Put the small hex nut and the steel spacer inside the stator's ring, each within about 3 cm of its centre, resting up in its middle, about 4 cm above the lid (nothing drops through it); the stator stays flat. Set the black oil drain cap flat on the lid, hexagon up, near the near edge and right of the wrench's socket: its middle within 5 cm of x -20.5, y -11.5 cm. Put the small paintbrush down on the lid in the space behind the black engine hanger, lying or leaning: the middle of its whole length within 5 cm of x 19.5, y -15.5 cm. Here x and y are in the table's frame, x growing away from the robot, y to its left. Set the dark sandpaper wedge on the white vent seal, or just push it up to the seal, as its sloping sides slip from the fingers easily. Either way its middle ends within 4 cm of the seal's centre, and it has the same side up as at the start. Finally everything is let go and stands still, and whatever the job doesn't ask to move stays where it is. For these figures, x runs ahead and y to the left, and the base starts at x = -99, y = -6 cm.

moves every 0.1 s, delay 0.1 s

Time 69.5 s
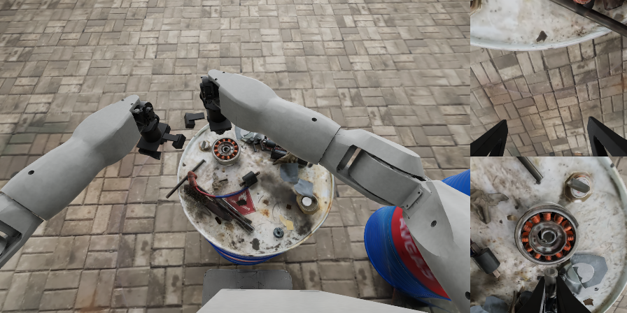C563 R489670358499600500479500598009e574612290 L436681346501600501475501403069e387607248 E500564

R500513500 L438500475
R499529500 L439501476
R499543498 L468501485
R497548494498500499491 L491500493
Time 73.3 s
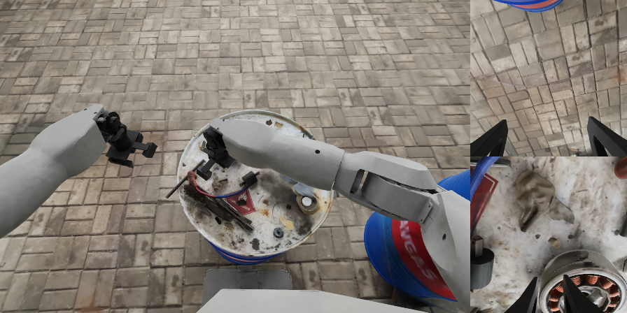C563 R492692335500600505412498548021e587616284 L415681339500600500476500403069e379600240 E500564

R511498478504459500500
R510499477504459500500
R510499477504459501500
R510498477503460501500e524493497
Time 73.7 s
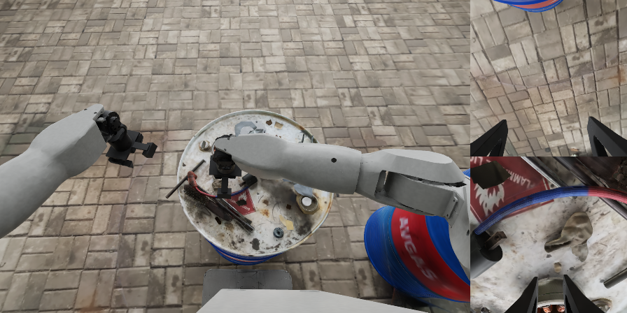C563 R494693324494599508401495488021e597613285 L415681339500600500476500403069e379600240 E500564

R511498476503461501500e524496493
R510502470502461502500
R512507464500465501500
R512506468501470501500
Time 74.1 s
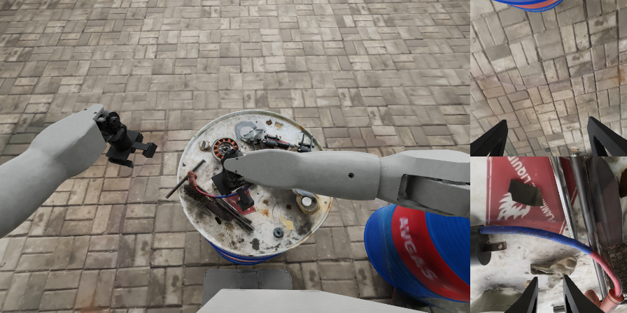C563 R497695311487599505423493437021e605610284 L415681339500600500476500403069e379600240 E500564

R508505478502481501500
R506508483501491500500
R502513490500496500500e500509491
R500517497e496511490
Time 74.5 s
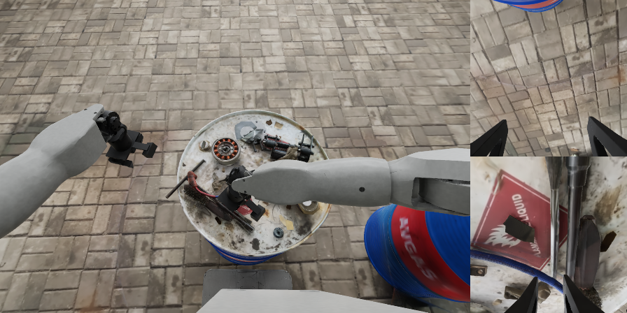C563 R499698304485599504436493423021e608609283 L415681339500600500476500403069e379600240 E500564

R501514496
R500504499
R499498501
R499497502
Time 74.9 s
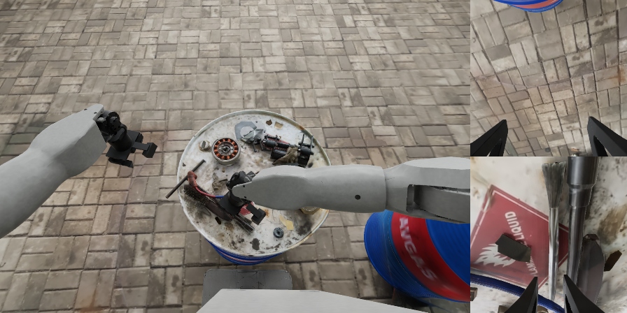C563 R500702303486599503436493423021e608612281 L415681339500600500476500403069e379600240 E500564

R499497501
R499497502
R499498501
hold
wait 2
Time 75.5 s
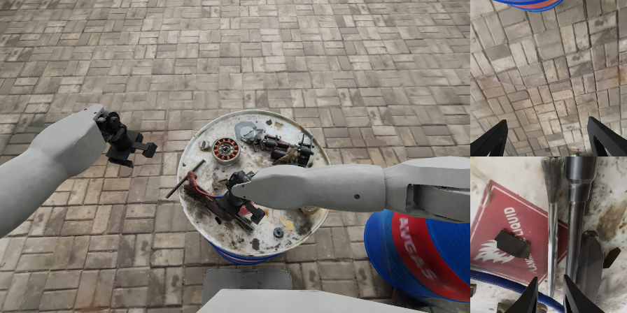C563 R499702303485599503436493423021e607612281 L415681339500600500476500403069e379600240 E500564

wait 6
R500502501
R499505501
R499506501
R498506501
R499506499
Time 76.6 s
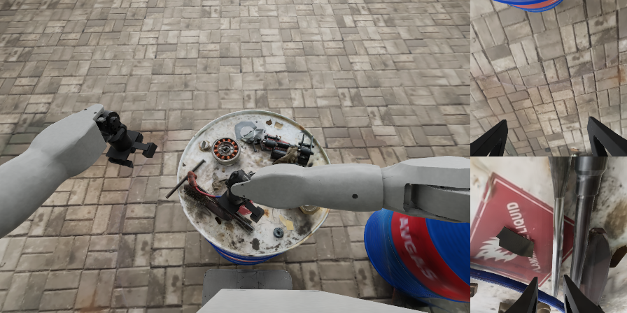C563 R498703305485599504436493423021e607612281 L415681339500600500476500403069e379600240 E500564

R499505498
R499503497e499505494
R499502498e499505494
R500502496
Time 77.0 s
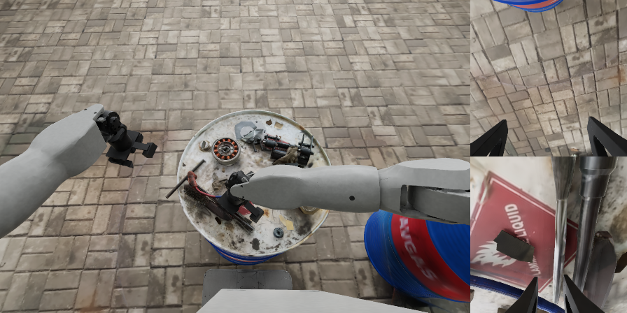C563 R498705305485599504436493423021e606613281 L415681339500600500476500403069e379600240 E500564

R501501498
hold
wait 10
R500501500
R500503499
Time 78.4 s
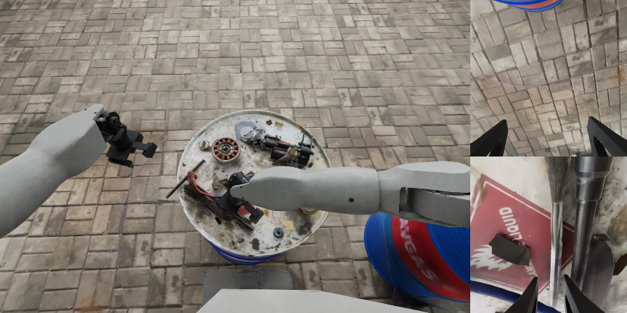C563 R498706305485599504436493423021e606614280 L415681339500600500476500403069e379600240 E500564

R500504499
R499505498501499500500
R499504498
R498503498
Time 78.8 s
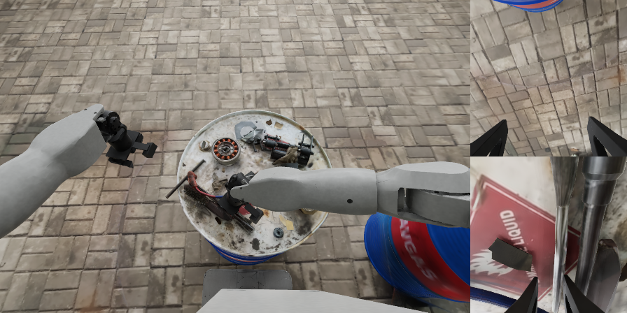C563 R498708305485599504437494423021e605615280 L415681339500600500476500403069e379600240 E500564

R498501499
R499501499
R499500498499500500478e500504495
R500500499500500500478e500504495
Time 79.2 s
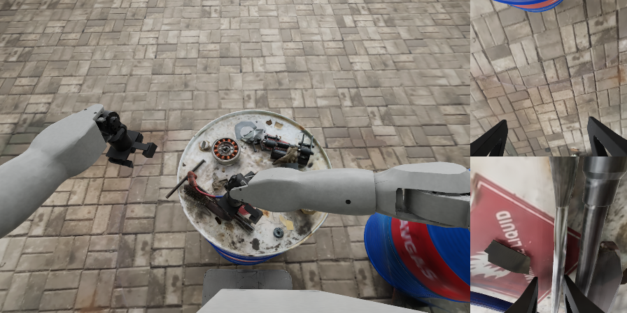C563 R498709305486599504437494422009e605615279 L415681339500600500476500403069e379600240 E500564

R500500497499500500490
R501499498500501500495
R502497498500500500495
R503495498500500500495
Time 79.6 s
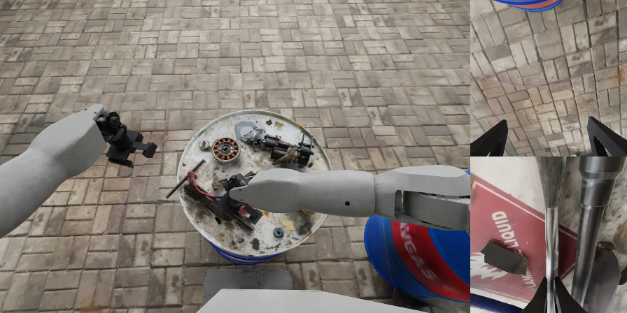C563 R498709304485599504437494423005e605616278 L415681339500600500476500403069e379600240 E500564

R509494495
R514495493
R518496491
R519498490
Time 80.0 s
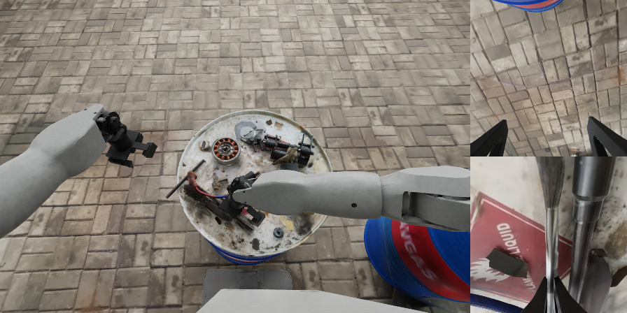C563 R501707302485599504437494423005e609615277 L415681339500600500476500403069e379600240 E500564

R516497490
R512495492
R507490496
R504485498
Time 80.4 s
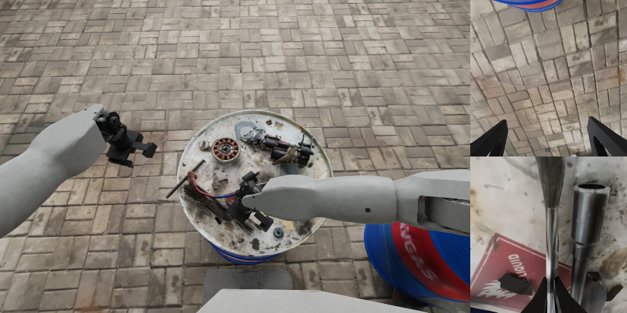C563 R506706298485599504437494423005e614615275 L415681339500600500476500403069e379600240 E500564

R502489499
R501494501
R501496503
R501496503
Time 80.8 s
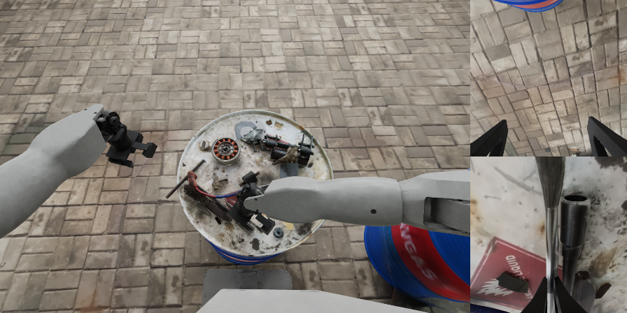C563 R507705296485599503437493422005e615614275 L415681339500600500476500403069e379600240 E500564

R501496504
R500497503
R500498501
hold
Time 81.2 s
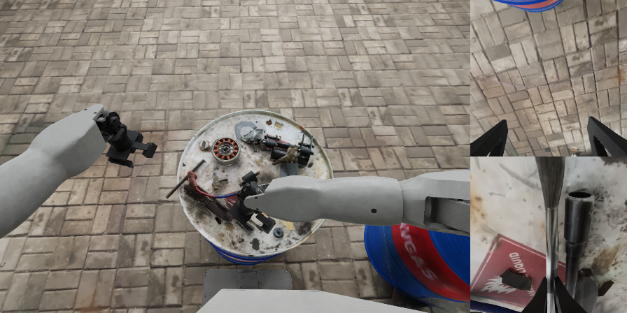C563 R507704297485599504437493423005e616614274 L415681339500600500476500403069e379600240 E500564

R500498500
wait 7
R504483504500506500495
R509468508500512500495
R515462519500520501495
R521466528500526500495
R524475534500531500495
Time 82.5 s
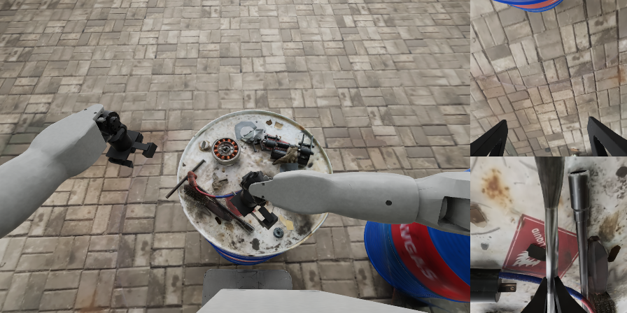C563 R512690305487599508419494442005e621612273 L415681339500600500476500403069e379600240 E500564

R523482534500533500495
R521488532499534500495
R519490532499535501495
R519491532500536501495
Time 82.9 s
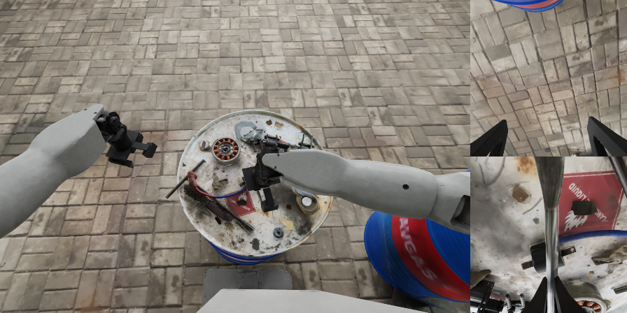C563 R521684320492599514401493489005e624612271 L415681339500600500476500403069e379600240 E500564

R519492531500536500495
R518494530499536500495
R516493531499536500495
R513492530499536501495
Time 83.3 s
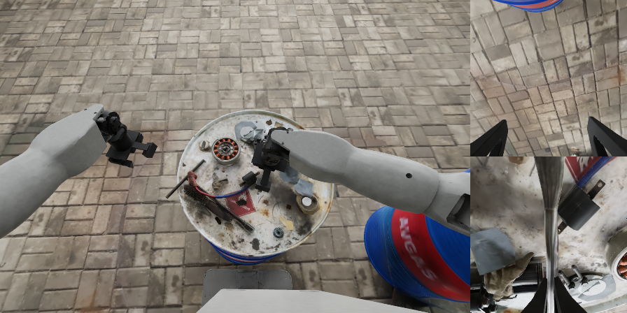C563 R530680335501599516409494541005e622614270 L415681339500600500476500403070e379600240 E500564

R512491530500536501495
R514492531500536500495
R514492531499535500495
R514491533499535501495
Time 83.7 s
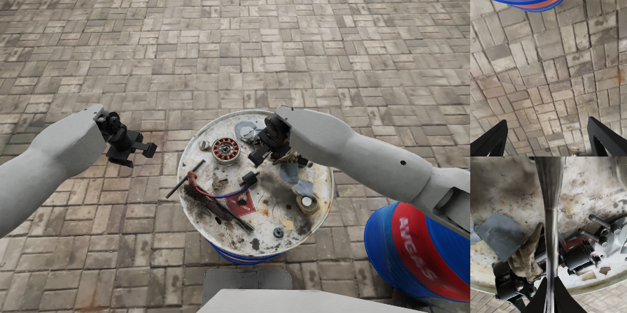C563 R538676348509599514443494582005e617615272 L415681339500600500476500403070e379600240 E500564

R514490534500535501495e486491517
R516490536500534500495e486488519
R519486542501534499495
R520493546502532500495
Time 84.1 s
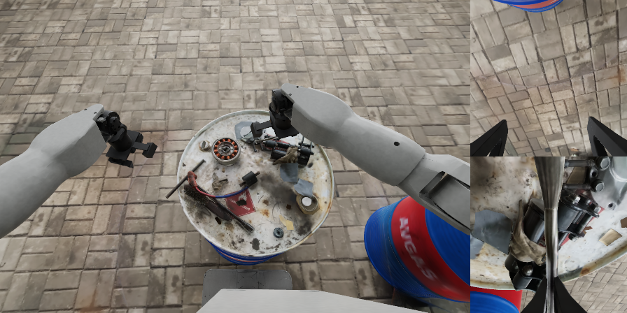C563 R546674362514599507490494599005e611614278 L415681339500600500476500403070e379600240 E500564

R520503545501530500495
R520523537500524500495
R518538531499518500495
R512553514498509500495
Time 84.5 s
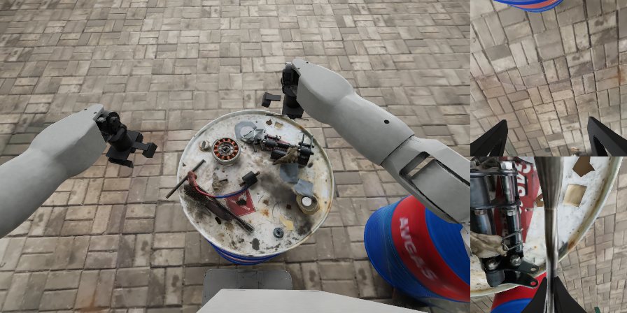C563 R557679380516599505526491596005e601614283 L415681339500600500476500403070e379600240 E500564

R506562503498503500495
R501554495
R499543494
R498527498
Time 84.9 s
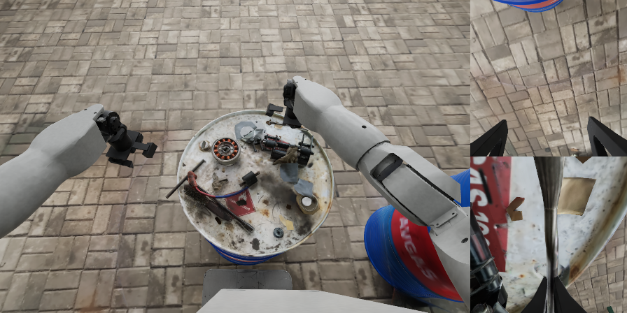C563 R560701380517599502528494596005e590618282 L415681339500600500476500403070e379600240 E500564

R498518502
R498512501e485503498
R497510500e486503497
R495506498500499501517
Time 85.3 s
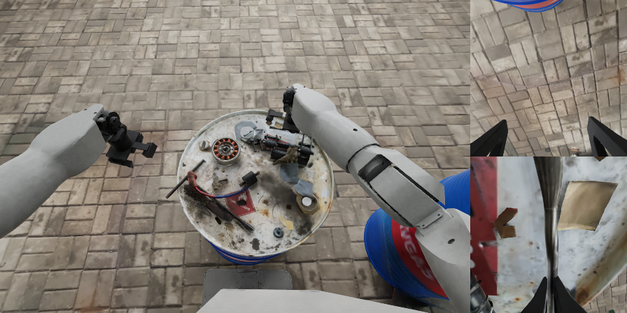C563 R562706382516599503529492595005e585619282 L415681339500600500476500403070e379600240 E500564

R495503496500499500517
R497501498500500500513
R498499500
R498498500
